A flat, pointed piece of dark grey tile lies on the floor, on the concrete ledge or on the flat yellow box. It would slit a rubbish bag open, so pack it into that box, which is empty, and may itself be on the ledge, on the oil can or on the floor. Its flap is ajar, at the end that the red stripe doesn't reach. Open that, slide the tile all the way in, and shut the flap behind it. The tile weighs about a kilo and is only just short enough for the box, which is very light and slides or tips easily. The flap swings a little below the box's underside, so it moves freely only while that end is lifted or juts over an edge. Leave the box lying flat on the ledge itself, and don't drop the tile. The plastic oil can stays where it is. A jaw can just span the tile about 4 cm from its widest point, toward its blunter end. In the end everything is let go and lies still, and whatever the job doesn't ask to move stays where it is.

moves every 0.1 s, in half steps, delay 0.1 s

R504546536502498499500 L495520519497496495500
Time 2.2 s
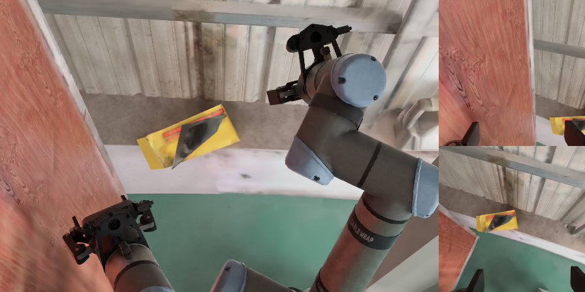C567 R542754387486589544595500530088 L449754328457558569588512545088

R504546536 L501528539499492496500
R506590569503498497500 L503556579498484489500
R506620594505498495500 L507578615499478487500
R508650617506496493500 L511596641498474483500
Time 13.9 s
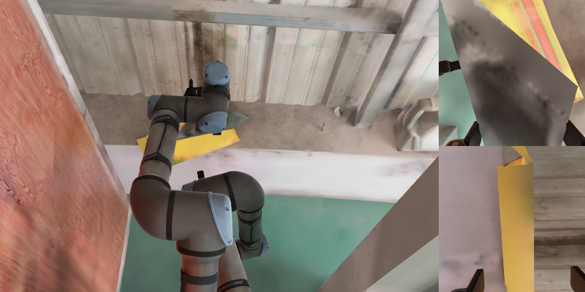C567 R487981428480500598500400500088 L505935456500600500511500599084

R423504485500530500500 L594326451500596500490
R407502484500536500500 L594324453500596500490
R400500486500540500500 L594324453500598500490
R398500487500542500500 L594324453500598500490
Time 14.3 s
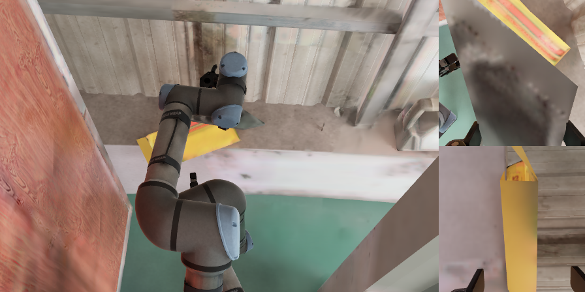C567 R479982427491500600500400500088 L515917450500600499544501590084

R398500496500544500500 L578350459500582500490
R401498503500544500500 L564376466500568500490
R404498514500544500500 L543416477500546500490
R408498521500544500500 L526448488500528500490
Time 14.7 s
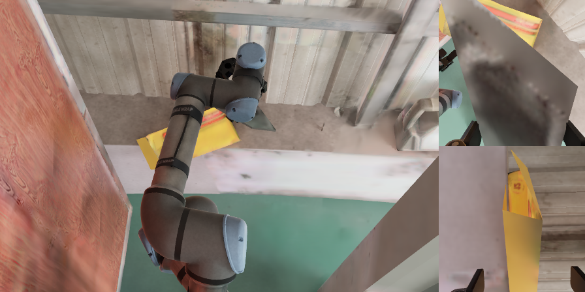C567 R468983427509500600500400500088 L525899445500600499573501569084

R425500519500538500500 L514472493500514498490
R438500518500532500500 L507486498500508498490
R458500510500522500500 L502492499
R474500506500514500500 L502496500
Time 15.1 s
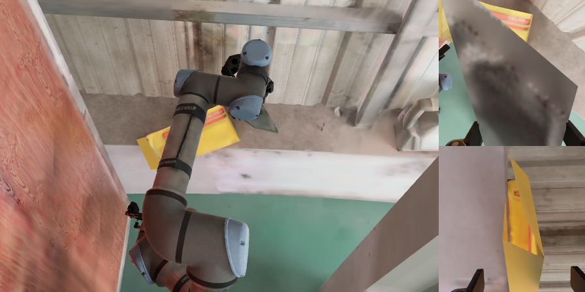C567 R458983429525500597500400500088 L527894444500600499579501562084

R487500503500506500500
R493500502
R496500501
hold
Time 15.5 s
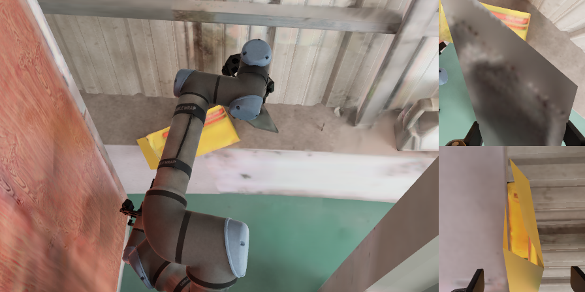C567 R456983430529500596500400500088 L527894444500600499579500561084

hold
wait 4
R506500518500508500500
R511500538500514500500
R515500555500520500500
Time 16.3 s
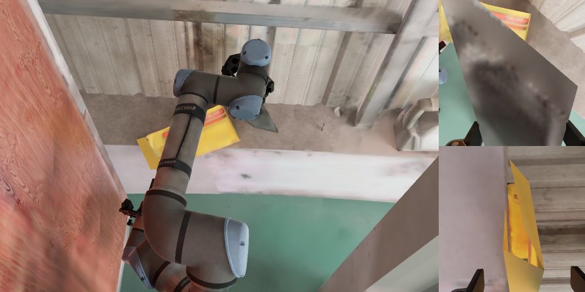C567 R456983430529500596500400500088 L527894444500600499579500561084

R521500567500524500500
R523500574500526500500
R523498576500528500500
R519498558500522500460
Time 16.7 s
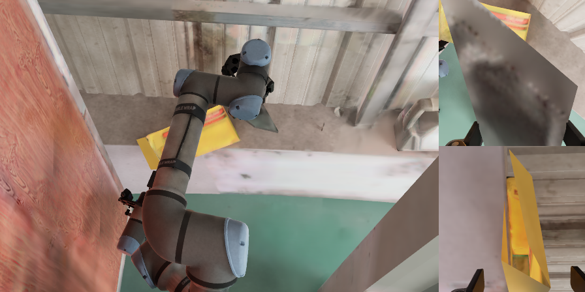C567 R458983438538500593500400500088 L527894444500600500579500561084

R515498541500516500460
R509498523500508500460
R507500512
R505500505500502500460
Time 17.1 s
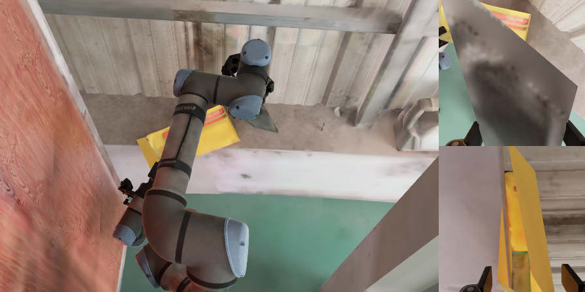C567 R459983443544500590500400500066 L527894444500600500579500561084

R503500503500502500460
R504500501500502500460
R502500500500500500460
R502500500500500500460
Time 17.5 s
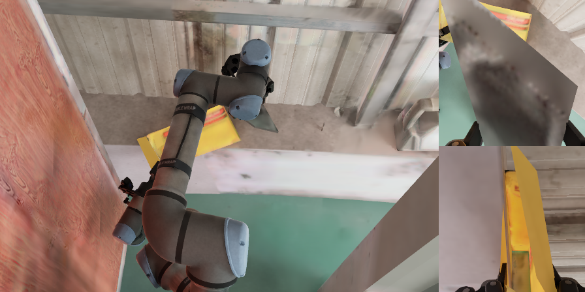C567 R460983444545500589500400500043 L527894444500600499579500561084

R500500500500500500460
R500500500500500500460
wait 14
R510488494500498500490
R521478491500496500490
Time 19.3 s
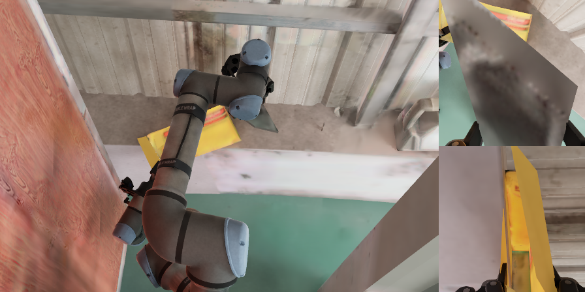C567 R460983444545500589499400500043 L527894444500600499579500561084

R561474480502484500490
R595472472501474502490
R631478462502466500490
R653480455500460500490
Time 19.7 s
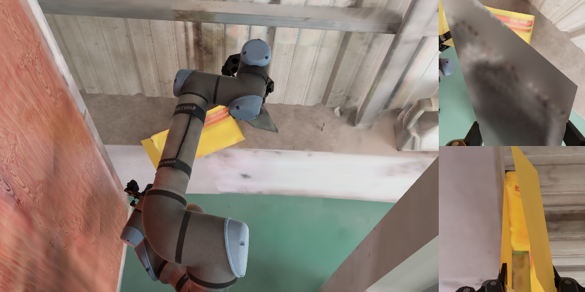C567 R466981442540500592500400500043 L527894444500600499579500561084

R665482450500456500490
R669482447500456500490
R669484451500456500490
R666486454500456500490
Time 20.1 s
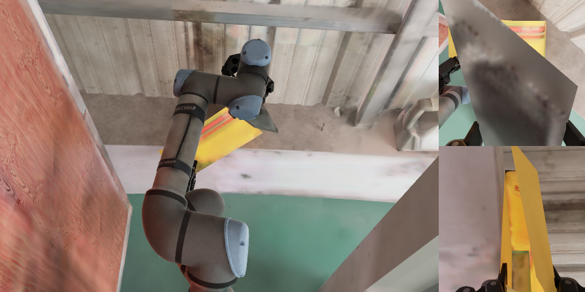C567 R485980437524500597500400500043 L527894444500600499579500561084

R662488461500458500490
R658492467500460500490
R656498470500462500490
R653502471500464500490
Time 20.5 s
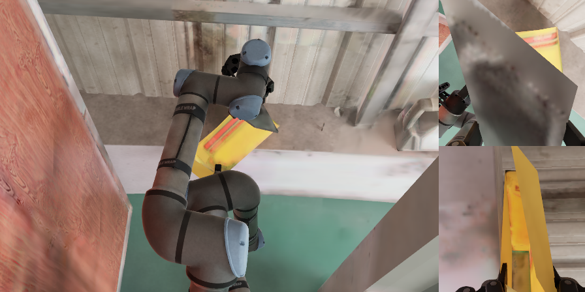C567 R505979433506500600500400500043 L527894444500600499579500561084

R650504475500464500490
R650504475500464500490
R632508481500470500490
R616510487500474500490
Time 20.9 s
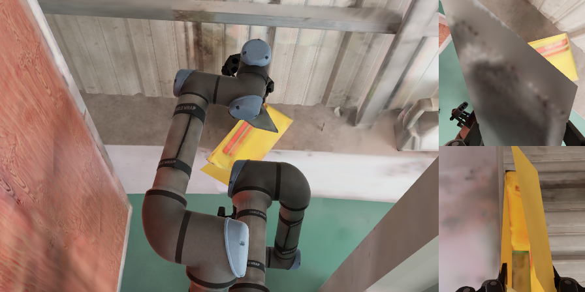C567 R524979430491500600500400500043 L527894444500600499579500561084

R590514495500482500490
R567518502500490500490
R544518505
R528518505
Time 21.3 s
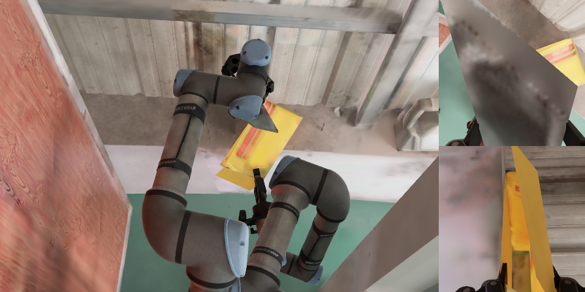C567 R536981430482500598500400500043 L527894444500600499579500561084

R516516504500500500540
R508510502500500500540
R504506501500500500540
R502504499500500500540
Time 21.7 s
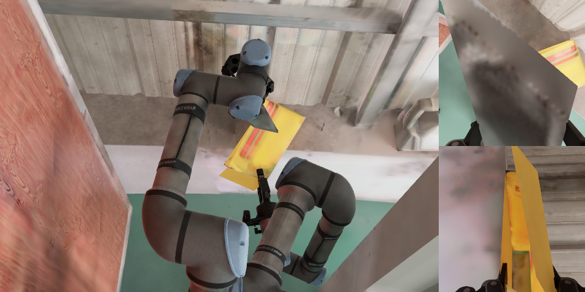C567 R538982430482500598500400500046 L527894444500600499579500561084

R502502499500500500539
R502502499500500500523
R500502500500500500508
R500500500500500500506
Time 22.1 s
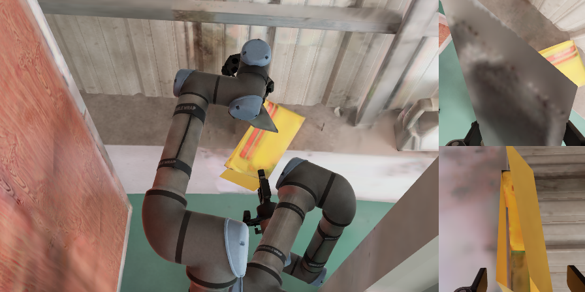C567 R538983430482500598500400500087 L527894444500600499579500561084

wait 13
R487498486
R472496471500504500500
R459494457
R451496447498506500500
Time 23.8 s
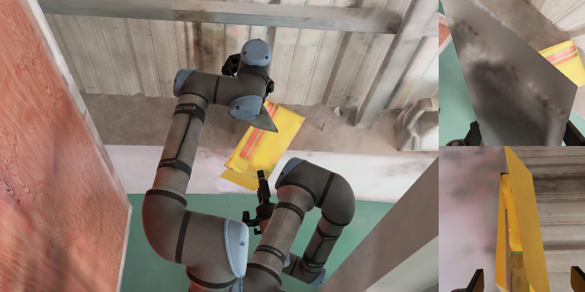C567 R537982429482500598500400499088 L527894444500600499579500561084

R455484450498506500500
R461474456498506500500
R469460466500506500500
R476450473
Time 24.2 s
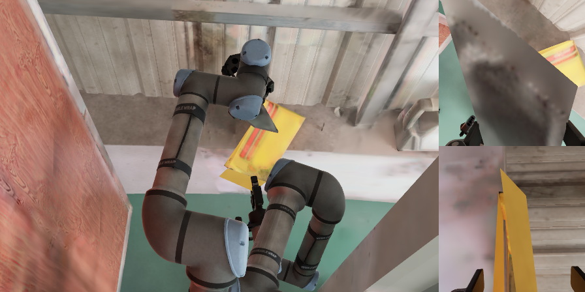C567 R532980423485500599500400500088 L527894444500600499579500561084

R482446481500506500500
R485448484
R489452487
R491456487
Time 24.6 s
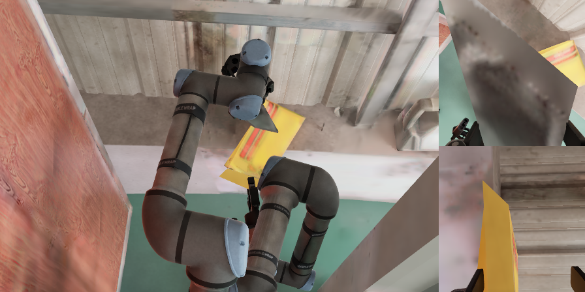C567 R529974421487500599500400500088 L527894444500600499579500561084

R494458490500504500500
R496460493
R499462496500504500500
R500464500
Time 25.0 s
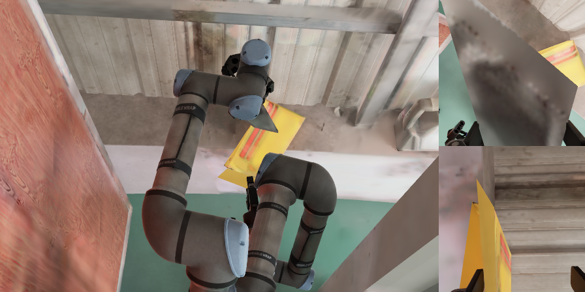C567 R528968419488500599500400500088 L527894444500600499579500561084

R503468503500504500500
R504472507
R506474510
R507476512
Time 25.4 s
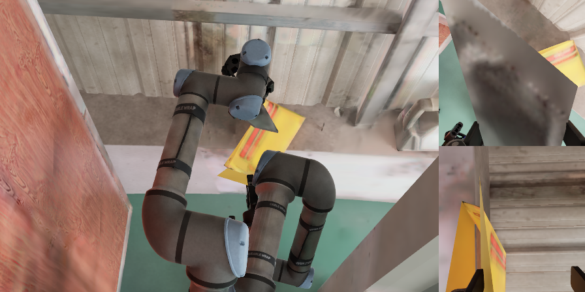C567 R528965420489500599500400500088 L527894444500600499579500561084

R506484510
R504490507
R503494503
R503498503
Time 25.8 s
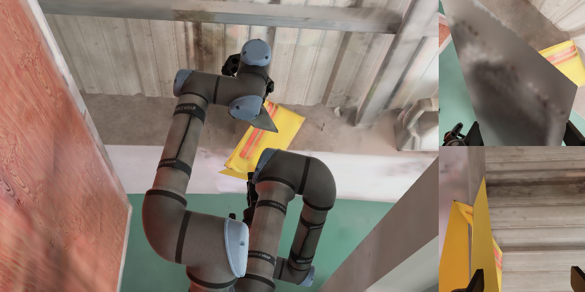C567 R529963421490500599500400500088 L527894444500600499579500561084

hold
hold
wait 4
L469516490500514500490
L441532481500530500490
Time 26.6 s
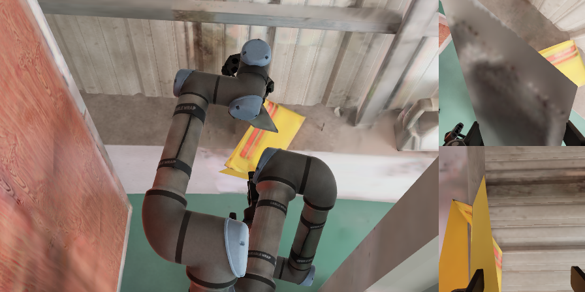C567 R529962421490500599500400500088 L527894444500600500579500561084

L413548470500546500490
L395558466500556500490
R497482487 L388566462500560500490
R494462474 L386570460500562500490
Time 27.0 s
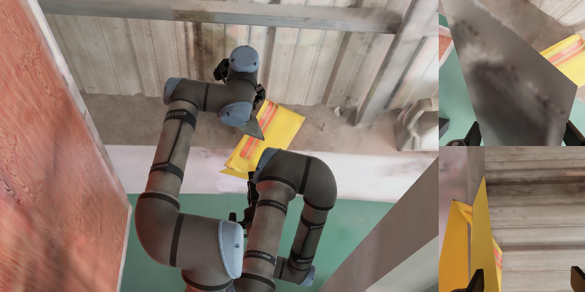C567 R529962421490500599500400500088 L518899442500600499588500547084

R506446477496506507460 L392574461502562500490
R516436483492510515460 L400578463502562500490
R546434513482522531460 L410582464502562500490
R568436541473532543490 L420586466500562500490
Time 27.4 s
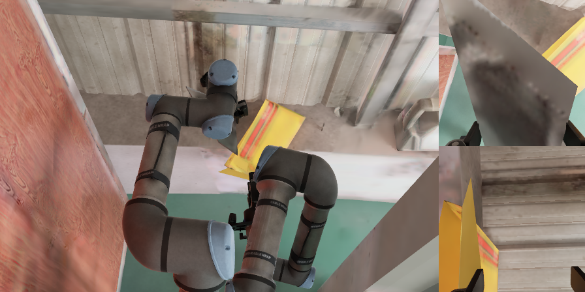C567 R530957419492501600503400502081 L505907437500600500597500523084

R582448567466540555460 L428590466500562500490
R589460583463546561460 L434594467500560502490
R582476594460548564460 L442596469500560500490
R576490601459550566460 L447598471500560500490
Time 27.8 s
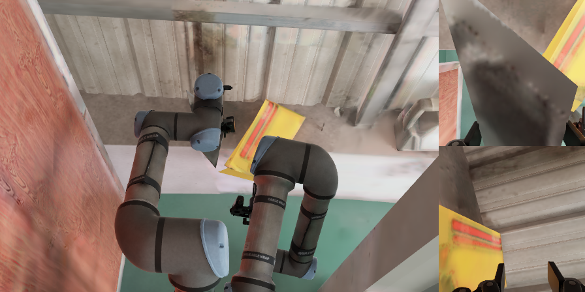C567 R539951426505514599525404512042 L496918433500600500600500497084

R567502607457550566464 L451602472500558500490
R557512611457550566480 L456608471500558500490
R553518612457550566491 L460610472500558500490
R548522615459552566493 L463610473500558500490
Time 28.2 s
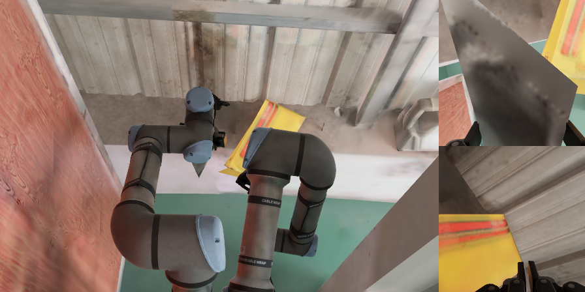C567 R548951439518535592553418520005 L490930430500600500596500473084

R548524617459552568500 L465610473498558500490
R546524616459552568500 L465610473498558501490
R544526616459552568500 L466610471498558501490
R544526616457550568500 L466612471500558500490
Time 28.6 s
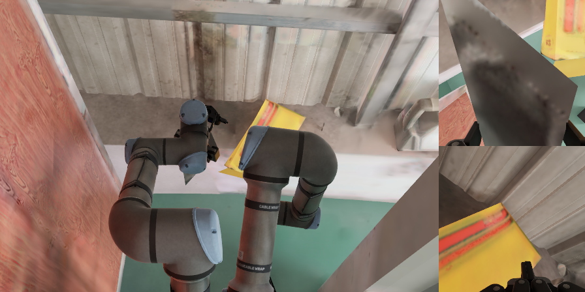C567 R554955455524559577581444518001 L486944427500600500585500448084

R540532613457550566500 L469596474500548500490
R535536611457550568500 L474580479500540500490
R525546607457552568500 L483554486500526500490
R518554603457552568500 L490534489500516500490
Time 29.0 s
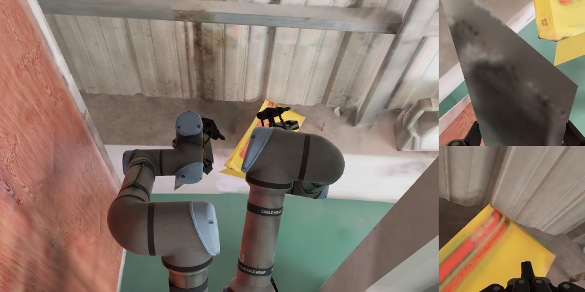C567 R558959467520576562594468509001 L483954424500600500575500433084

R511560589463546559500 L496520493498508500490
R506562576469538550500 L497512495
R502562550477526534500 L499508496
R501564529487518521500 L499506496
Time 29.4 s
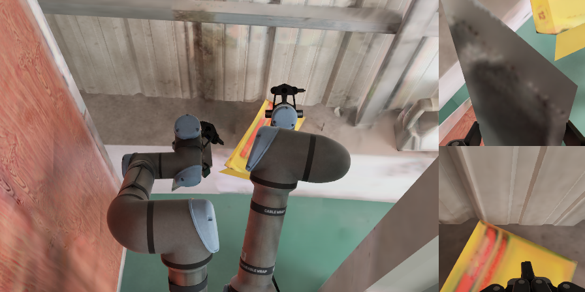C567 R560967480508589545600495492001 L482957424500600500571500430084

R501548515491510512500 L499504498
R501534506496506507500
R501520502
R500512500
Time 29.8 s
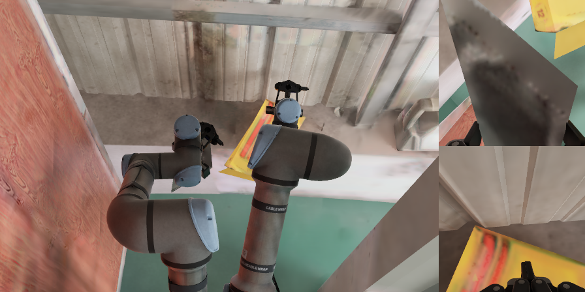C567 R560971482506590542599500488001 L482957423500600499571499430084

R500508500
R500506498
hold
hold
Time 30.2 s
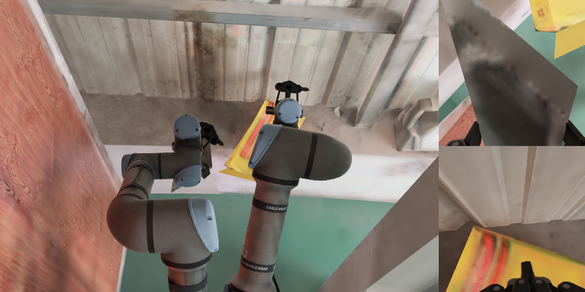C567 R560972482505591542599500487001 L482957423500600499571499430084

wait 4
L496524472
R500502500 L493550445
L489576417
R500504502 L488594398
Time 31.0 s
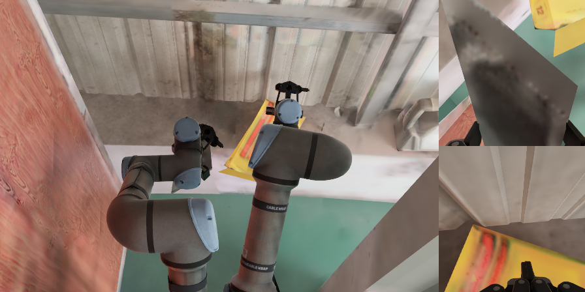C567 R560973481505591542599500487001 L481959421500600500571500430084

R500506500 L486604388500502500490
R500506502 L487608384
R500506502 L495602386
R500506502 L505594388
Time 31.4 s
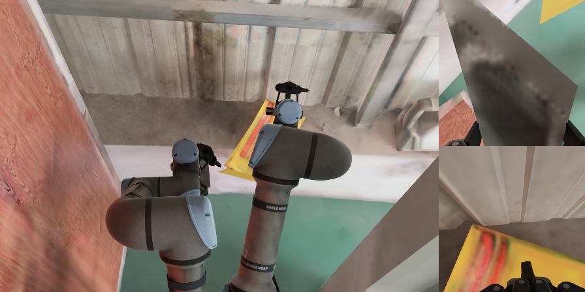C567 R560973481505591542599500487001 L480971409500600500571500430084

R500506502 L522580394
R500506502 L539568400
L557554409
L570544414
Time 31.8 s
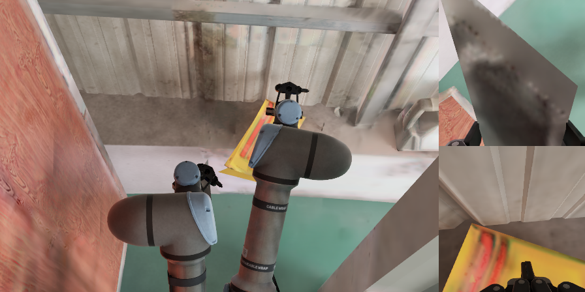C567 R560974481505591542599500487001 L482982395500600500571500429084

L576536426
L579530437
L572524466
L564518491
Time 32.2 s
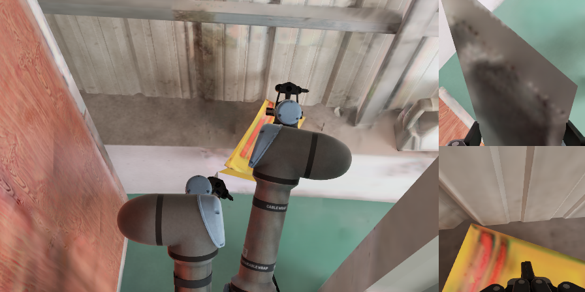C567 R560974482505591542599500487001 L492986387500600500571500429084

L555512518
L550508539
L545506550
L544504558
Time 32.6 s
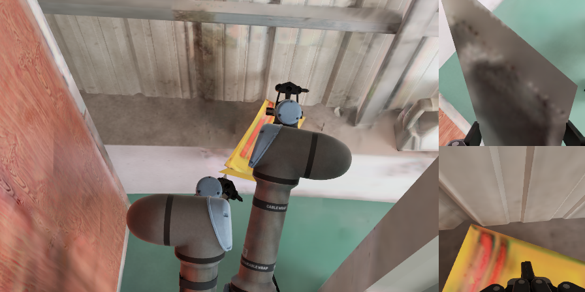C567 R560974482505591542599500487001 L497987389500600500571500429084

L543504562
L542504564
L542504564
L542504564
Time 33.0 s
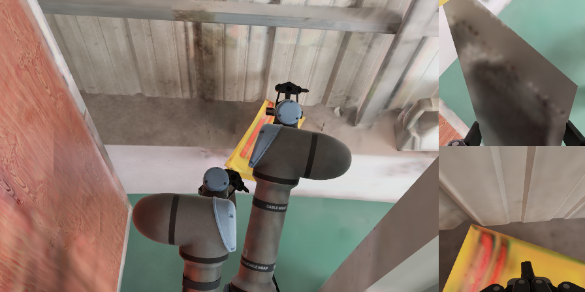C567 R560974482505591542599500487001 L502987397500600500571500429084

L532502547
L523502532
L513502515
L507502506
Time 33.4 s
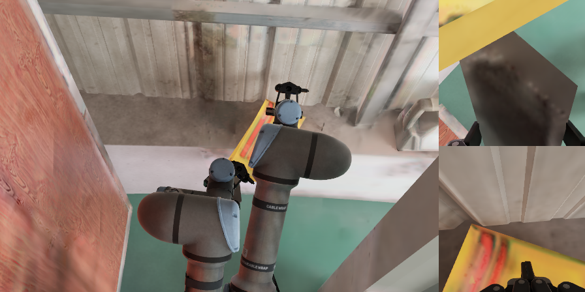C567 R560974482505591542599500487001 L507987404500600500571500429084

L504504501
hold
hold
hold
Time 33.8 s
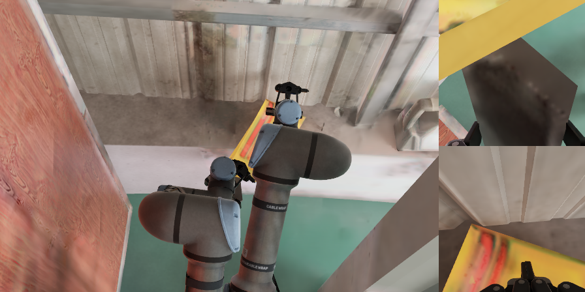C567 R560974482505591542599500487001 L507987404500600500571500429084

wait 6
R500502500
hold
R500504500
R500504500
R500506500
R500506500
R500504500
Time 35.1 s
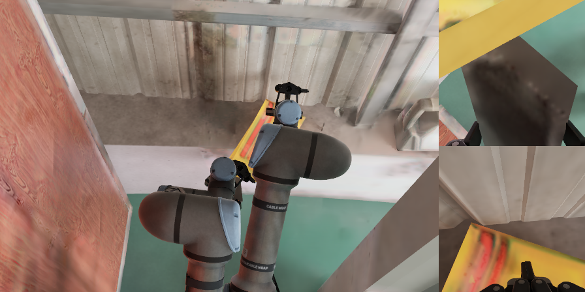C567 R560975481505591542599500487001 L507988404500600500571500429084

R502504500
R501504502
R501504502
R500504502
R500504500
